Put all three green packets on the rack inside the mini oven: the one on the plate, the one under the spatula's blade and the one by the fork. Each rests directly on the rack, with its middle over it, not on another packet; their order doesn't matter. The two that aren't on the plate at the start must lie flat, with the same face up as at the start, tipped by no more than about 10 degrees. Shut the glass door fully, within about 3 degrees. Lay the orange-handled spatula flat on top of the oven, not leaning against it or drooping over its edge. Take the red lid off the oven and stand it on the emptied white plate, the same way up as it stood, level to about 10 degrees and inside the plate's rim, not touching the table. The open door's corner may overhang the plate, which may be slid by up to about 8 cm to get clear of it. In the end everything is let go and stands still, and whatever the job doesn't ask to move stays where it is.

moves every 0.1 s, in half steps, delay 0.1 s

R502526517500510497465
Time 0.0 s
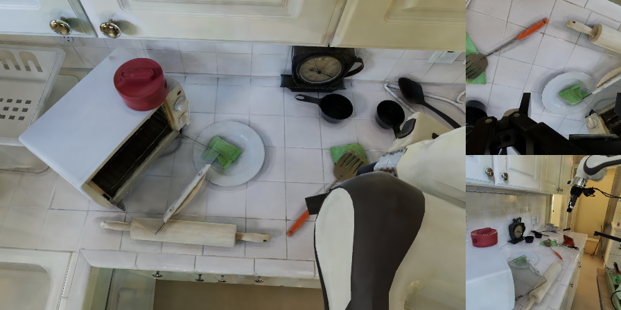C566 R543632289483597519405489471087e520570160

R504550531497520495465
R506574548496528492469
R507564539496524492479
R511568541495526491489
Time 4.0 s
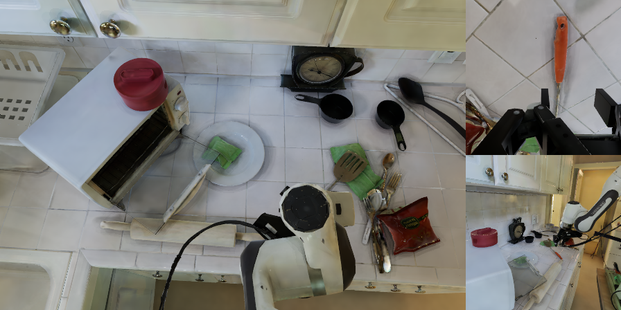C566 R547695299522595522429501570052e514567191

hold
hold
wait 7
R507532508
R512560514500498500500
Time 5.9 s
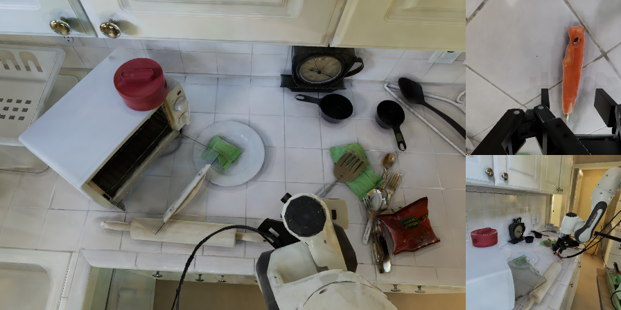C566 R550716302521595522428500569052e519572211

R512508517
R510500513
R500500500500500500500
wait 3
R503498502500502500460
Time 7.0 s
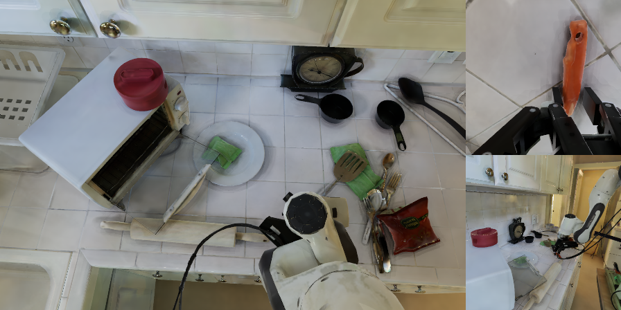C566 R551716303521595522428500570024e520573213

R507496501498502499481
R507496501498502499486
R507496501498502499486
R507496501498502499486
R507496501
R507496501
R504496501
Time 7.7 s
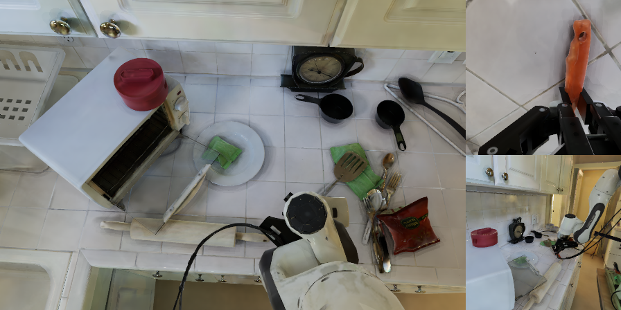C566 R551716303522595522428500570014e520573213

R504498501
R502498501
hold
hold
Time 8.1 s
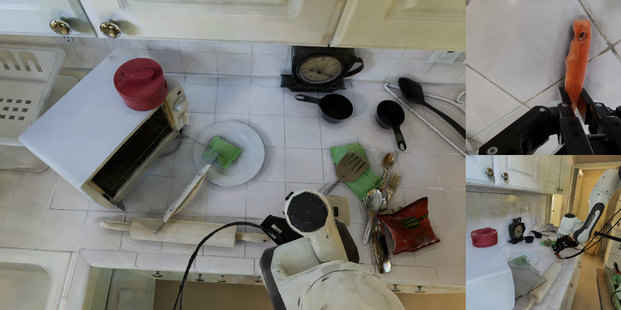C566 R552716303522595522429501571014e520573213

hold
hold
R496468499
R494438501
R479400504500496500490
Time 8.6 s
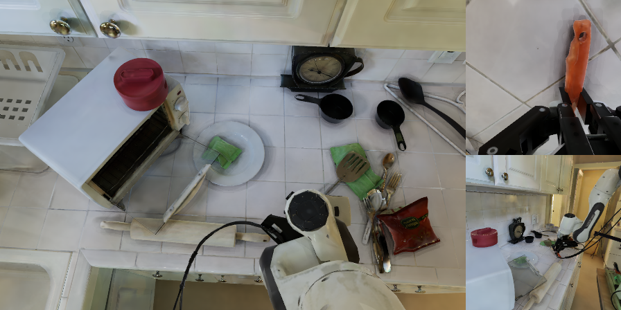C566 R552715303522595521429501571014e519573212

R464372507501492498490
R448358507501490498490
R438352504501488498490
R452394500503490500490
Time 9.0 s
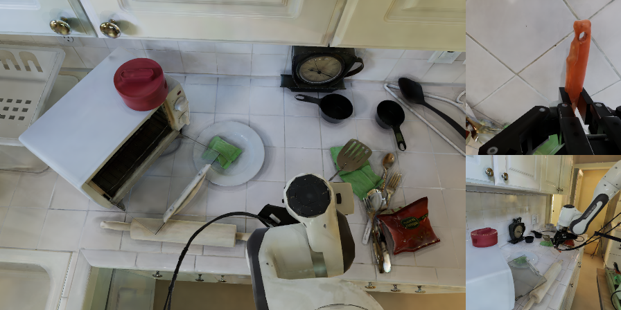C566 R547696306522595522427501569014e515569199

R471438495503494500490
R489476491
R497502490
R499508492
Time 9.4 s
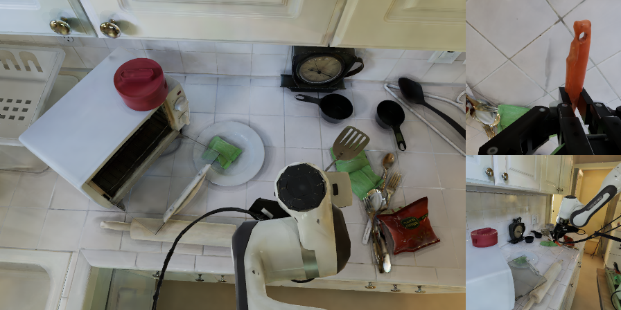C566 R543688306521595523426500567014e513567191

R499506494
R500504497
hold
hold
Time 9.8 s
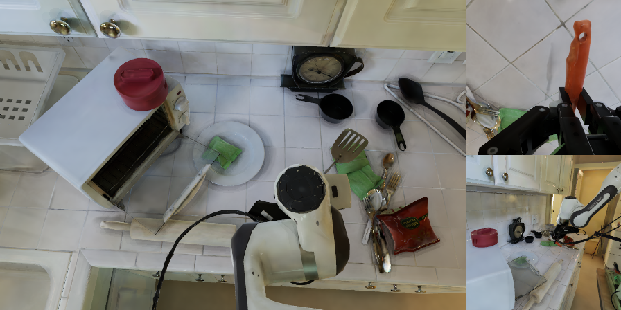C566 R543689305521595523426501567014e513567191

hold
hold
hold
hold
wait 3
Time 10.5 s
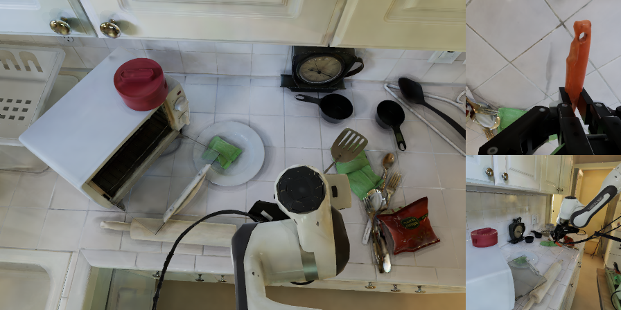C566 R543688306521595523426500567014e513567191

hold
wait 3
R472486503501494498490
R445474508502490497490
R421462509502486497490
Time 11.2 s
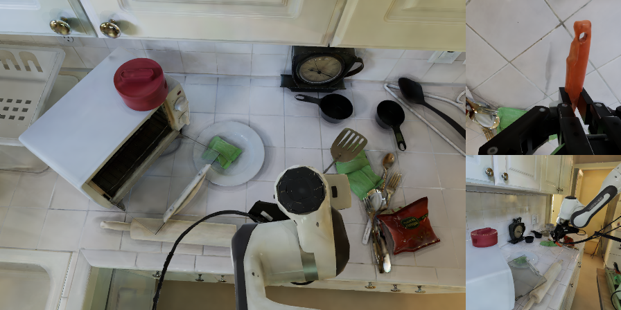C566 R542688306521595524425500566014e513567190

R433466503502490497490
R430464498502490497490
R427464496500490497490
R416460497501490496490
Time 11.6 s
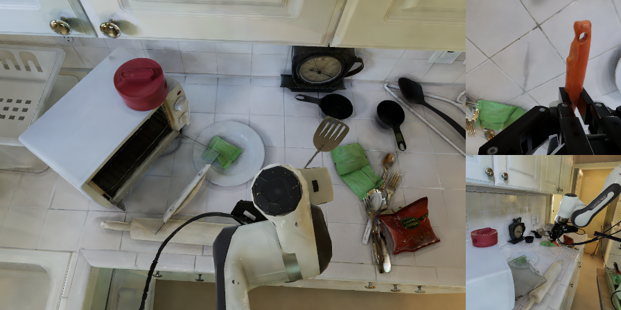C566 R531683309520594529419499559014e511567187

R433468495500494497490
R430466495500494497490
R428464494500494497490
R417460498501492498490
